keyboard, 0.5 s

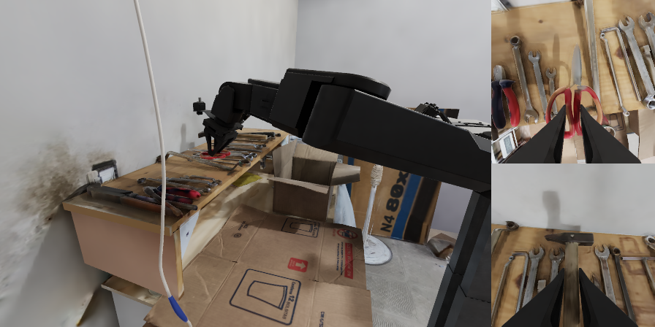R -104 178 924, -71 67 22, 29 0 96, 22. L -88 176 642, -36 91 21, 50 0 87, 22. Camera 529, 0 32 95, 100 0 0

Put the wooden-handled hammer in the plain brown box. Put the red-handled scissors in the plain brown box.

R> d134 f3 w28 i2 q26 l4 x22 L> d28 w17 e5 x22
